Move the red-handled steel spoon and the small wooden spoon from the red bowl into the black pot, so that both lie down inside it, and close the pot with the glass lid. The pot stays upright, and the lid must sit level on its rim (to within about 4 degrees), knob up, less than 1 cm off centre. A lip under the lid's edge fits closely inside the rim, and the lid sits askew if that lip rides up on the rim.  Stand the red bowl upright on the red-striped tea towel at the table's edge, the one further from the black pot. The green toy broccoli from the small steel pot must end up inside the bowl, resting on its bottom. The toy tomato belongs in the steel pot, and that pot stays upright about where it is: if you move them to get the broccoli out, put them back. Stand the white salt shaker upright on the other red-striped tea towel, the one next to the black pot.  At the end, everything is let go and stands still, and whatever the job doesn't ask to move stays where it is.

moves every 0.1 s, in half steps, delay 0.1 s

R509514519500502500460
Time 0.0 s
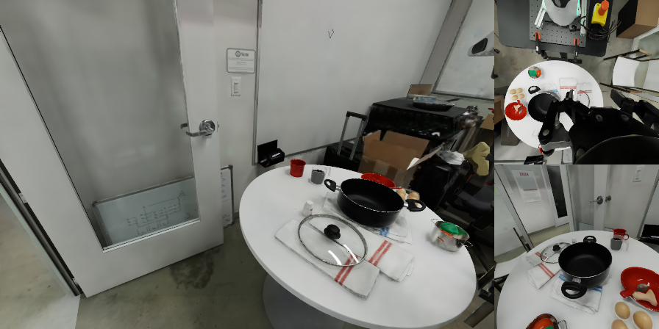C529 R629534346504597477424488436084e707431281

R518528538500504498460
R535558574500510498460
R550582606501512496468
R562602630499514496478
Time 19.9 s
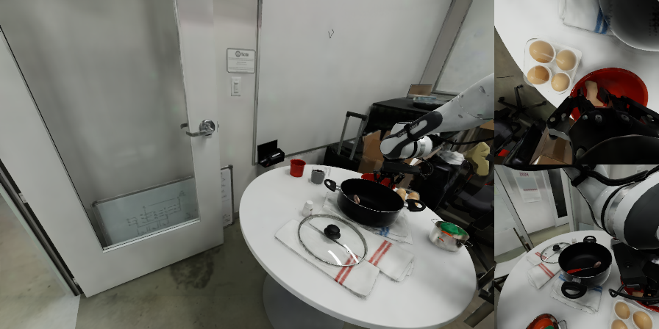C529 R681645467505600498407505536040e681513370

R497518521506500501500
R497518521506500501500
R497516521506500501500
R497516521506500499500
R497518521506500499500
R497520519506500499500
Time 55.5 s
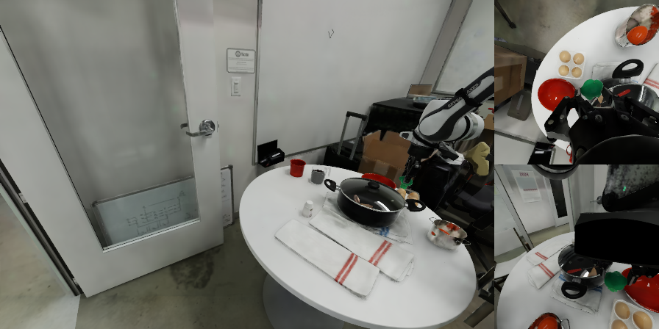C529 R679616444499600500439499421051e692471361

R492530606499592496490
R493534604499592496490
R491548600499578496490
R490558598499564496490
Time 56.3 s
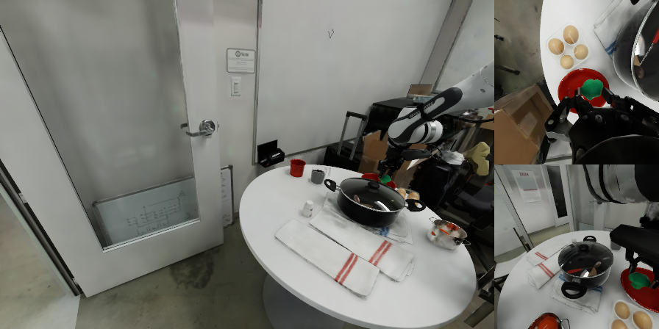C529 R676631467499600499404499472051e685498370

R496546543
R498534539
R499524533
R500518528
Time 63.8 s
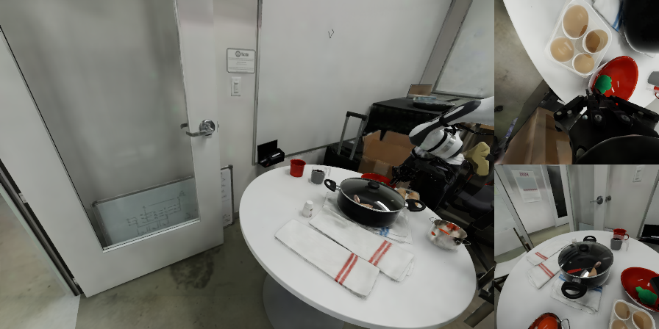C529 R694640472463593506408463515004e708509372

R472402514
R444372502
R421352484492498499497
R400348442490498500497
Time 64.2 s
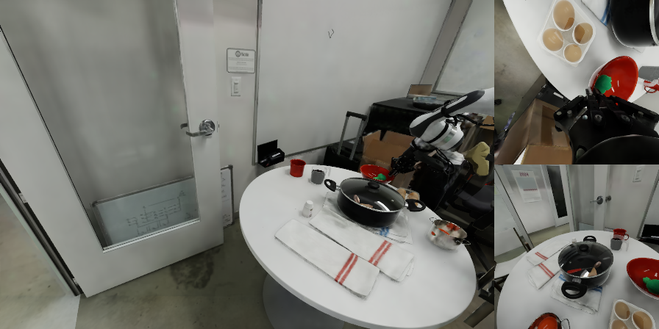C529 R689626478463592510408462512004e706501371

R391352407490498498497
R392366373488498498497
R398376356490500498497
R400390343491502497497
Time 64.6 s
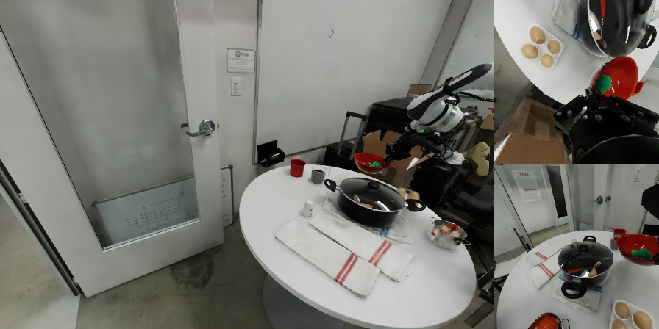C529 R671607469462592506408462509004e700482366

R399400337493504497497
R394418332495502497497
R392432332
R390454332497500496497
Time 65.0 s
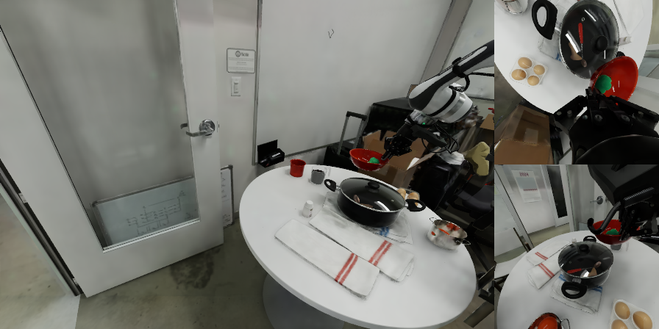C529 R653595450462592504408462507004e693464357

R390470334
R391490338497500496497
R392504344
R395520352497500496497
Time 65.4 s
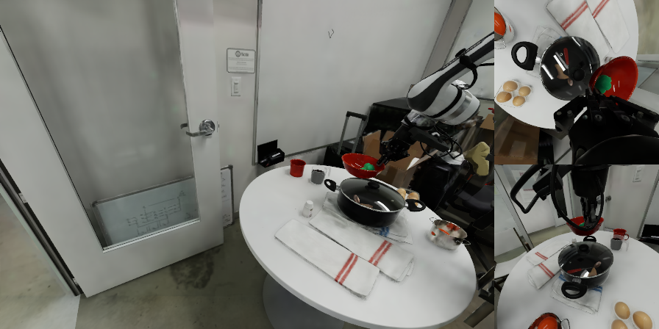C529 R634594428462593502408462504004e687455349

R396534358
R399550365500502498497
R400562373500502498497
R401576379
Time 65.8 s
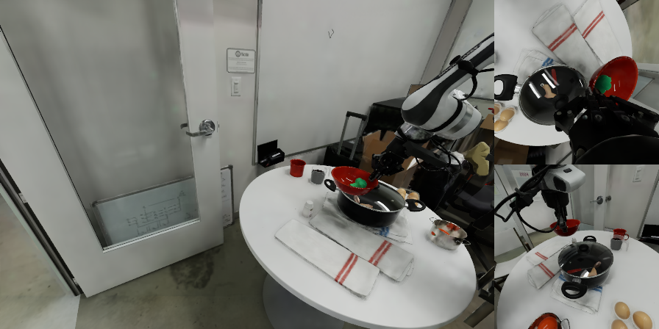C529 R617600407462593501407462501004e679455346

R400588386500500498497
R398594388
R397598390500500498497
R402598401
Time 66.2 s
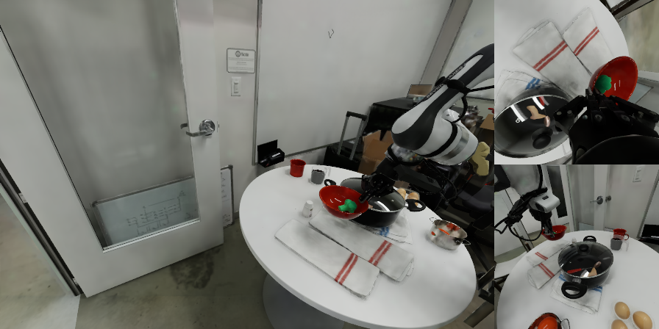C529 R600614386463593499407463497004e670464350

R407600417498502500497
R427596446
R447594468498506500497
R466582491498508500497
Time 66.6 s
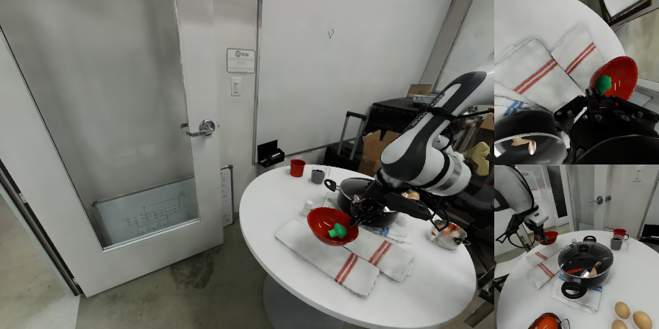C529 R590625375464593498407464495004e663474353

R476572502500508500497
R483558507500506502497
R485550506
R487542506
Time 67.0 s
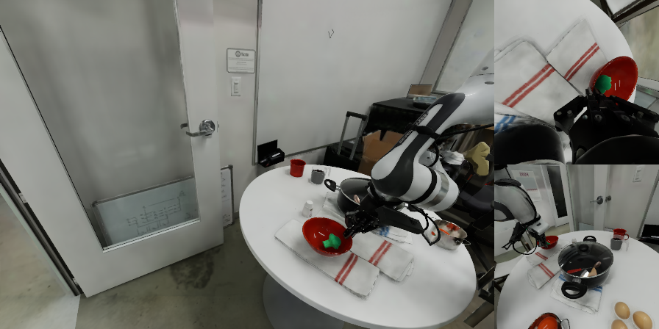C529 R589634374464593498407464498004e661483357

R491538507
R493530507
R495524507
R495518507
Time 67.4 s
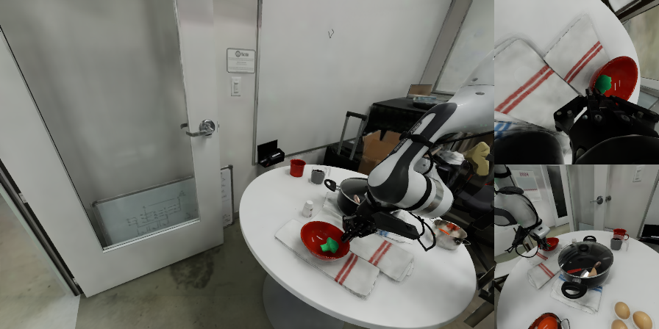C529 R588638374463593498407463498004e660487358

R495514507
R495512507
R497512505
R497510505
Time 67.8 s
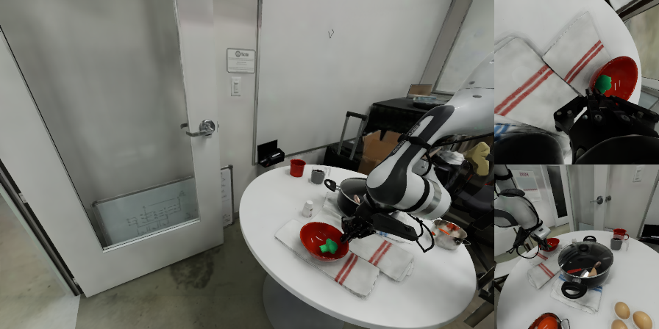C529 R588639374463593499407463498004e660489358

R499510504
R499508504502500500529
R497508505502500500529
R499508504500500500527
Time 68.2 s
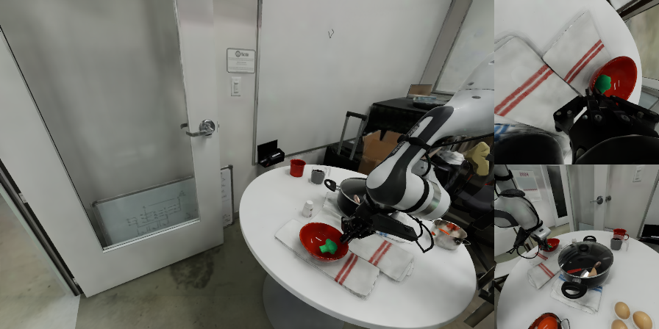C529 R588639375463593499407463498015e660489359

R498506502500500500518
R500506500500500500508
R502504498
hold
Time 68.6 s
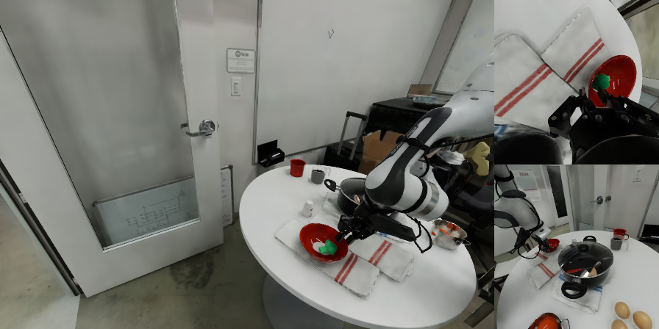C529 R587640375463593499407463498032e660490359

hold
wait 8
R510476500
R518456499
R526428500
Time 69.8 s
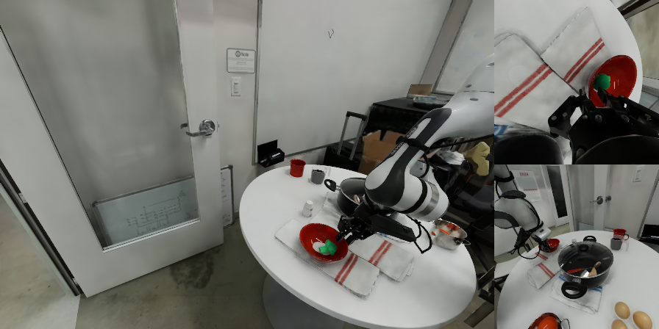C529 R587639375463593499407463498032e661489359

R536406499
R527410520498500488540
R517424520498500484540
R500436538496502476540
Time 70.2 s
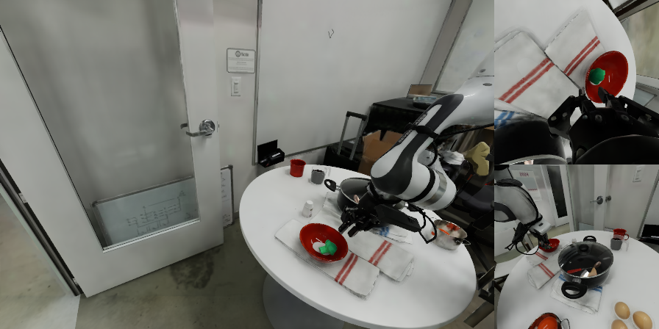C529 R591631379464593500407464497044e660481354

R484442531497504480531
R456450571498506476522
R437458608498508474513
R431472646497508468500
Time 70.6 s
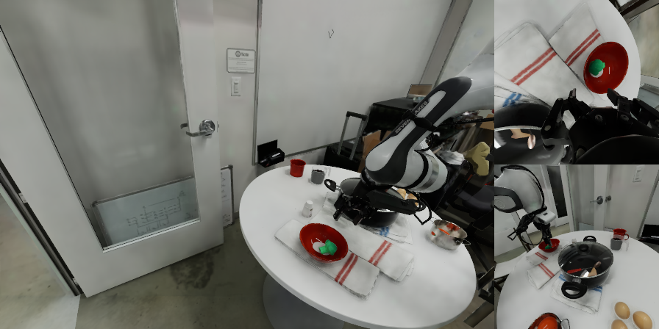C529 R587625388475597499403475496076e648474341

R424484665499508464500
R428504656499508466500
R434522643501506467500
R443532618502506473500
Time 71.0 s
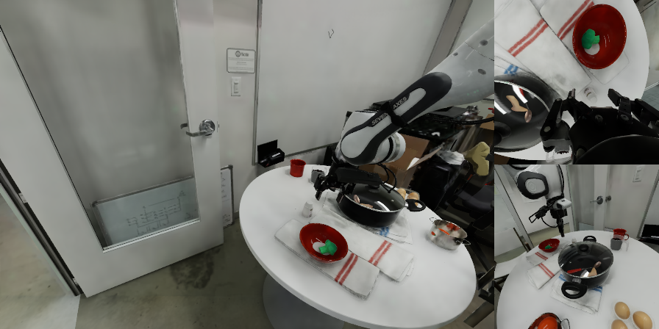C529 R579620410490599499401490498076e639482336

R448532597501504478500
R456524569502504484500
R461514550500504488500
R472506530499504492500
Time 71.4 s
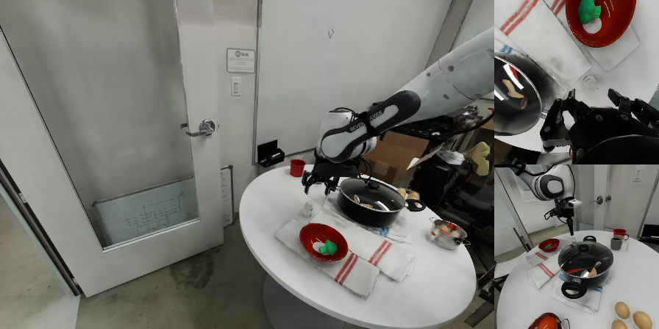C529 R574624421498600500400498498076e636496339

R480500517499504494500
R487494510499504494500
R490492503497504494500
R492490501497504494500
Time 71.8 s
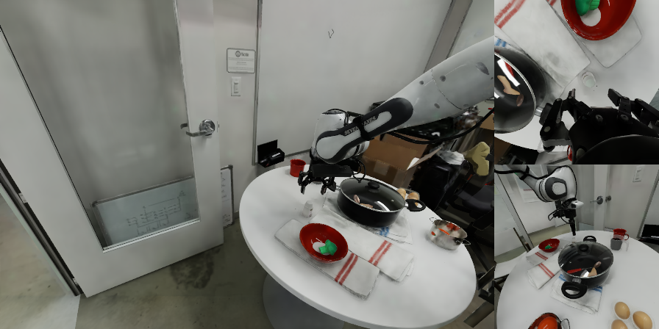C529 R572625424499600501400499498076e636501340

R494490501497504496500
R494492501
R498496500
R500500498
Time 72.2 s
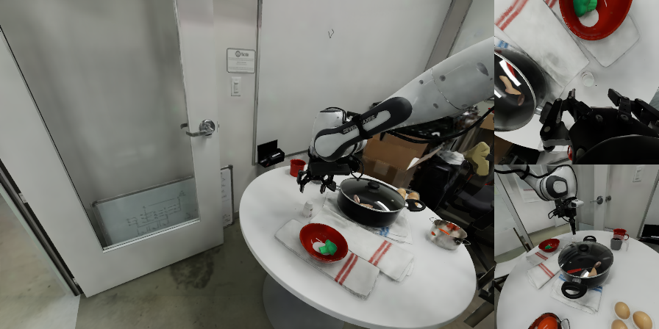C529 R572624424500600499400500500076e636502340

hold
hold
hold
hold
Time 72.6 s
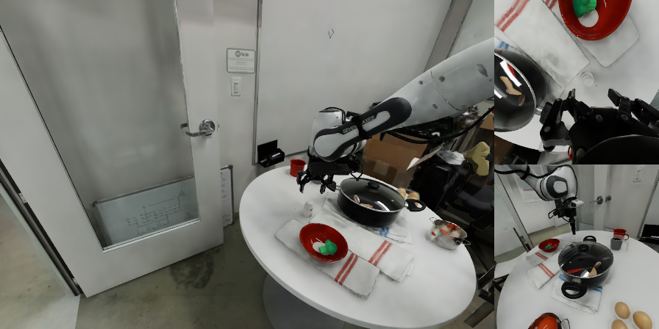C529 R572625424500600499400500500076e636503340

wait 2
R497520496
R493544493
R493564493
R489576494
R488574498
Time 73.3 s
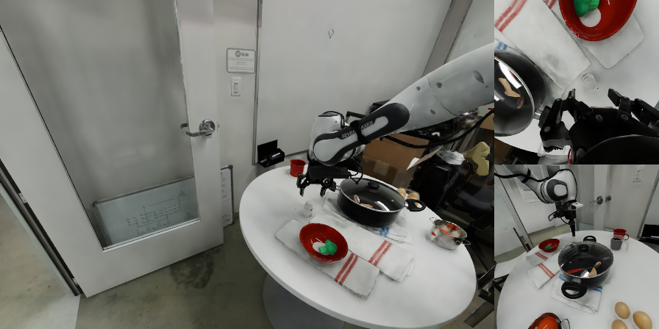C529 R573631422502600499400502500076e636507340

R486566502
R485554506
R485546510503502506500
R486536512503502506500
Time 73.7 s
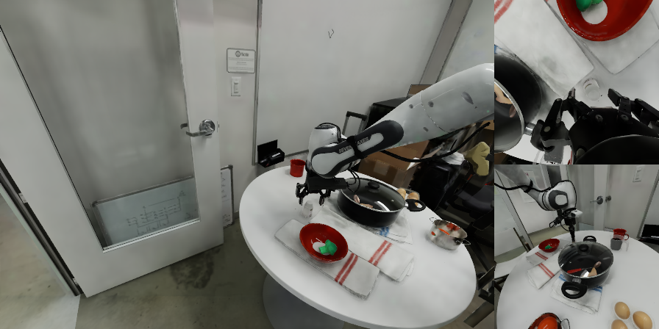C529 R572639421504600499400504499076e636514341

R488532512503502506500
R490526512503502506500
R490520512501502506500
R492514511501502506500
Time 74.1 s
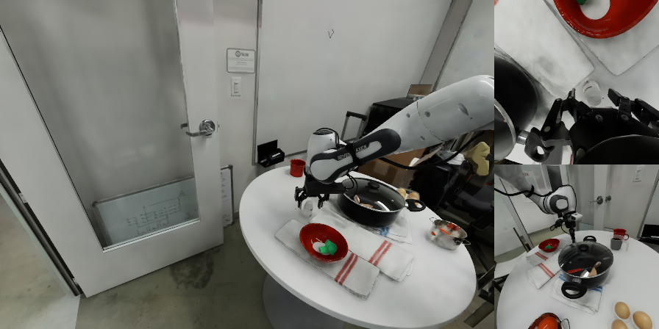C529 R572643421504600499400504500076e636519341

R493508509501500506500
R495504507501500506500
R495502505501500506500
R495502505501500506500
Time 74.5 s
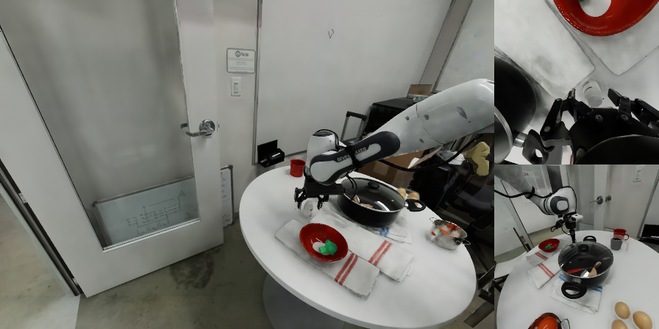C529 R572644422503600500400503500076e636520341

R495502505501500506500
R495502505501500506500
R495502505501500506500
R497502505501500506460
R498502502501500504460
R500502500498500502460
R502502498498500500460
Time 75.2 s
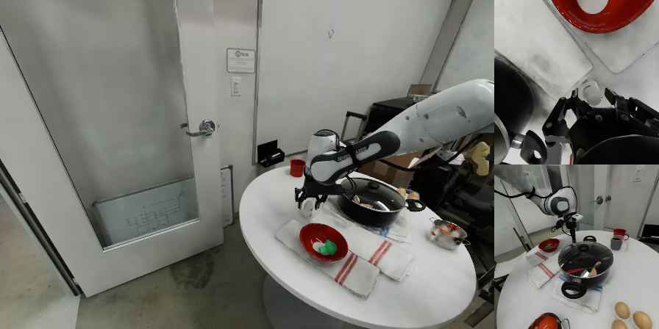C529 R571644422501600500400501501053e637520342

R502500498500498500460
R502500498500498500460
R502500498500498500463
R502500498500500500463
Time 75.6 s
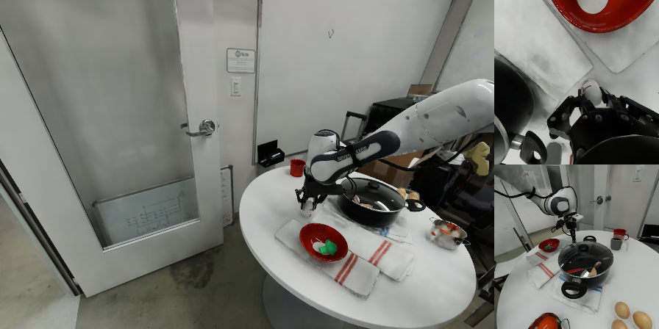C529 R571644422500600500400500500038e637520342

R502500498500500500463
hold
hold
hold
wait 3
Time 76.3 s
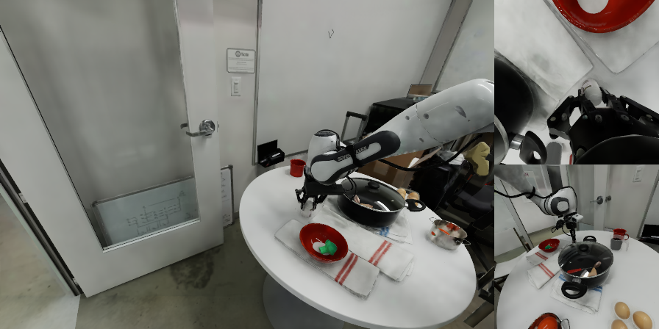C529 R571644422500600500400500500038e637520342

hold
hold
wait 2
R502480498
R502460498
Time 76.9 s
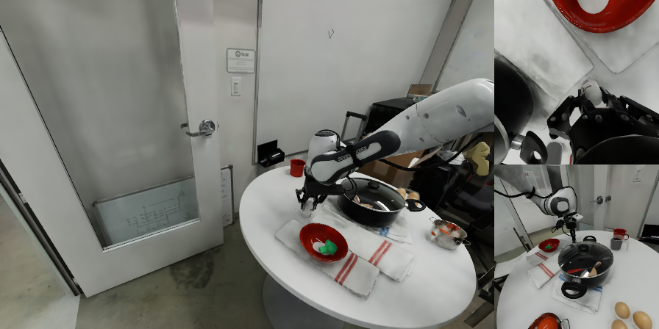C529 R571644422501600500400501500038e637517342

R518430483
R532404471
R571408435
R605420401
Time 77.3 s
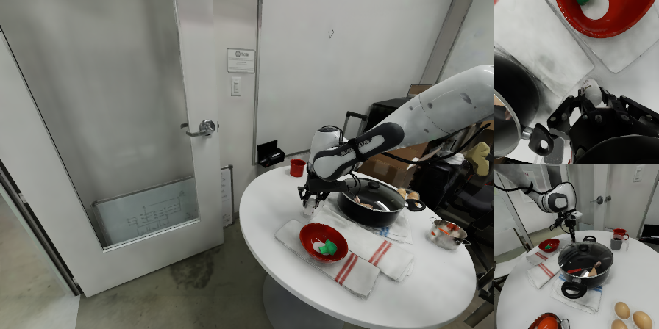C529 R574637421500600501400500499038e636507340

R635440375
R669466347491502495490
R701492328488504490490
R716504324488504490490
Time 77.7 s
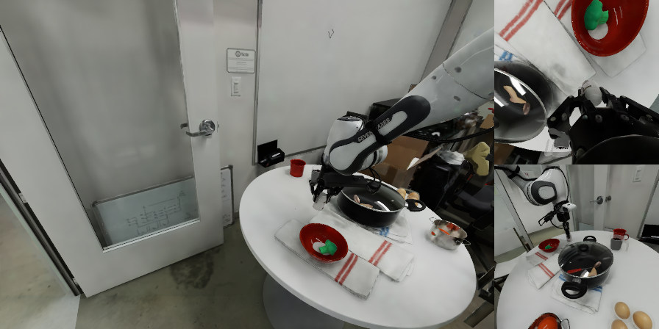C529 R585627409497600504400497498038e636486334

R698506339491504491490
R660496365495504497490
R596500413
R551510452
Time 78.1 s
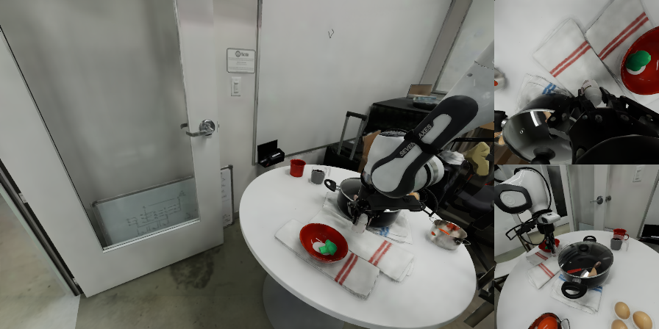C529 R613632385504600500400504499038e639474331

R516522487501502506490
R498530510501504506490
R487532524501504506490
R482538529501504506490
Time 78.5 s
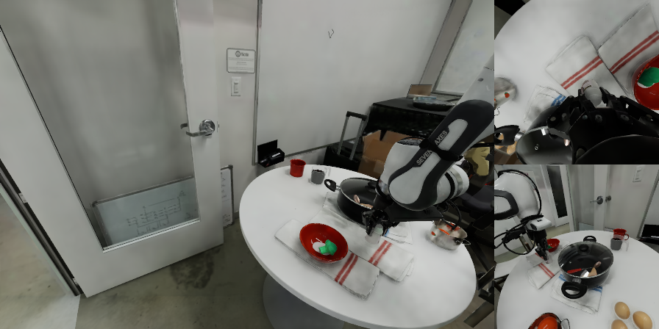C529 R618635379504600499400504498038e641473332

R478538532503504506490
R475536534503504506490
R471532537503504508490
R469528537503504508490
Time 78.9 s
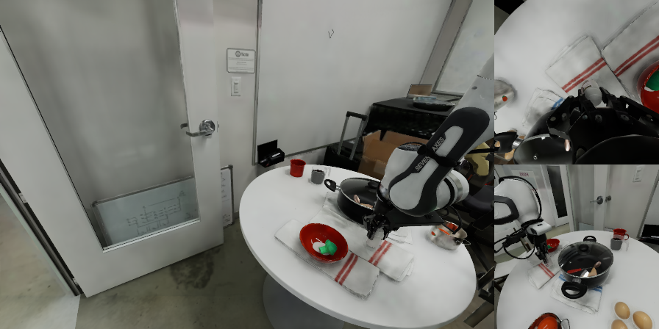C529 R619639379504600499400504498038e640476334

R469522539503504508490
R471520539501506506490
R471516539501506506490
R471516537501506506490
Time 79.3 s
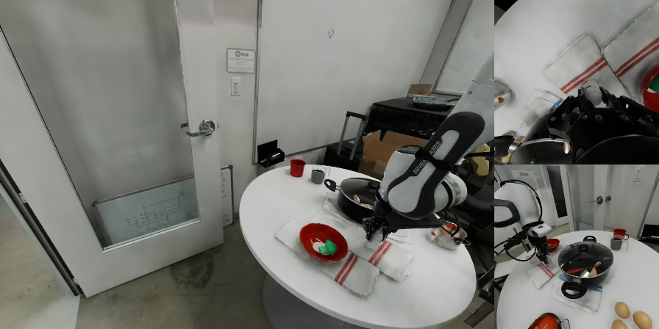C529 R619641379504600499400503498038e640477334

R473514536501506506490
R473514534501506506490
R473512534501504506490
R473512534501504506490
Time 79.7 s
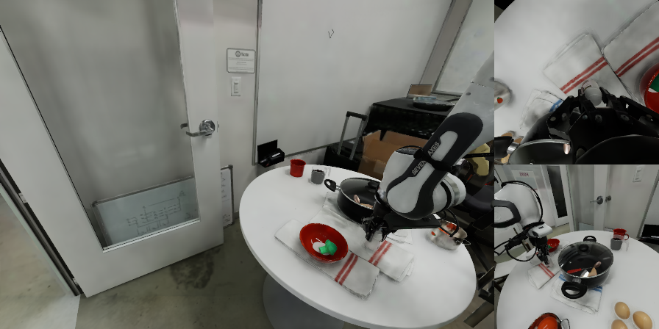C529 R619641379503600499400503498038e640478335

R474510532501504506490
R478506526
R482502515501502504538
R487500506500500502538
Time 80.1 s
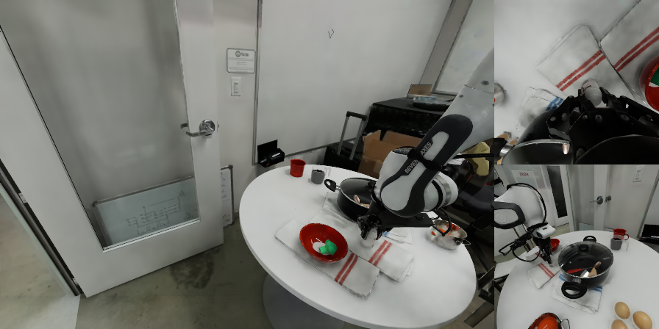C529 R616643384501600500400501500038e640480337

R494498499500500500538
R499496494500498500530
R501496494500500498521
R503496495500500498511
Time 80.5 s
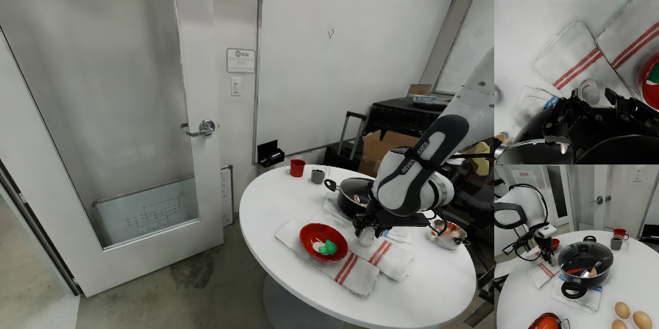C529 R615643384500600500400500500073e640481337

R503496495
R504496497
R504496497
R504496497
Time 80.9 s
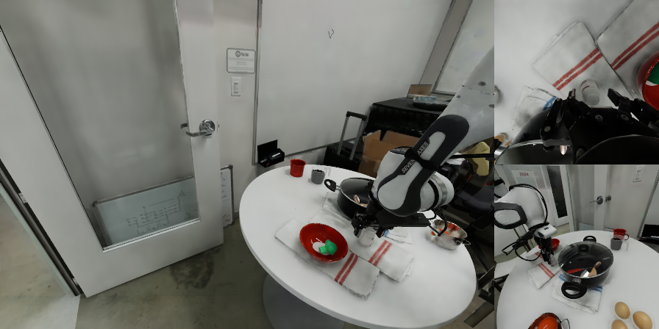C529 R615643383500600500400500500075e640481337

R504496499
R506496499
R504496499
R504496499
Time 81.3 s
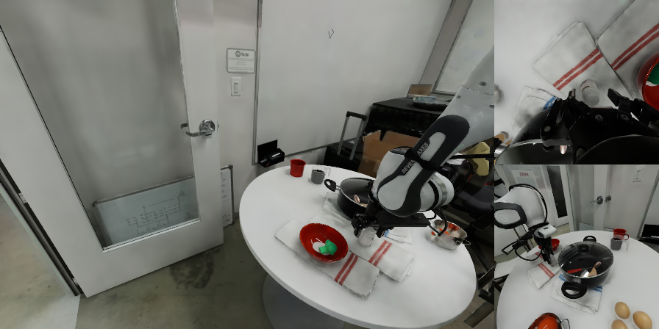C529 R615643384501600500400501500075e640481336

R504496497
R502496498
R502496498
R500496498
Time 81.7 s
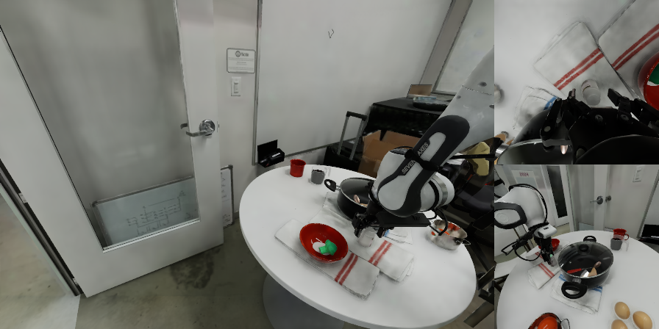C529 R615643383501600500400501500075e640481336

R500496498
hold
hold
hold
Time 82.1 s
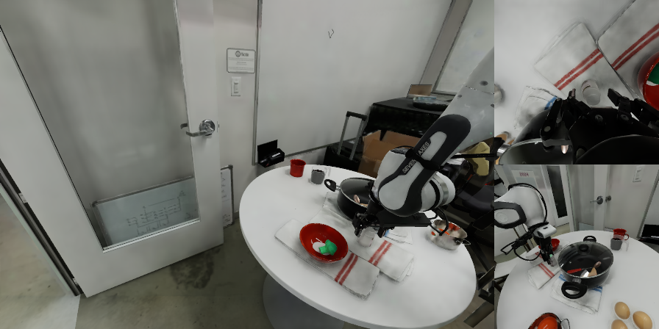C529 R615642383501600500400501500075e640480336

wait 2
R498482500
R498462500
R500430500
R500404500
R502386498
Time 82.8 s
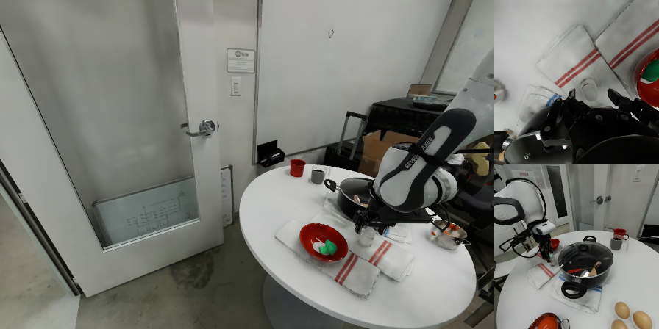C529 R615636384501600500400501501075e641475333

R503378495
R507382493
R509392493
R509410493
